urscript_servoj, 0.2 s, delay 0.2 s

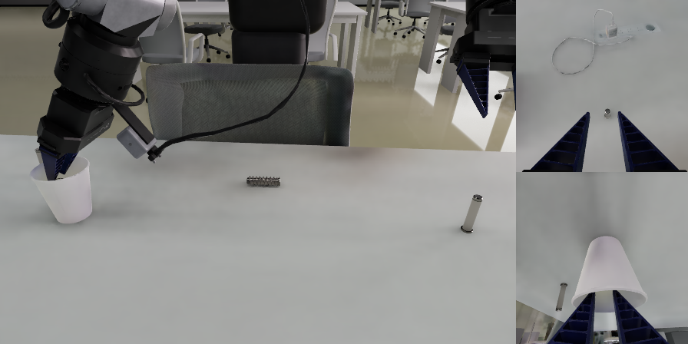R joints -86 -37 106 -61 99 -75 55, 434 -317 70, -3 -45 -89, 100 -7 0, 25. L joints 5 66 -11 -126 27 41 52, 420 301 172, 77 -16 -62, -21 -98 0, 39. Camera 884 7 334, -87 -5 -49, -5 100 0
servoj([-1.5005, -0.6449, 1.8441, -1.0624, 1.7250, -1.3145, 0.9663]) # right
rq_move(193) # right
servoj([0.0911, 1.1449, -0.1850, -2.2043, 0.4697, 0.7179, 0.9018]) # left
rq_move(160) # left

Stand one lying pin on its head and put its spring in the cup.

servoj([-1.4820, -0.6553, 1.8071, -1.0686, 1.7546, -1.3319, 0.9629]) # right
rq_move(190) # right
rq_move(157) # left
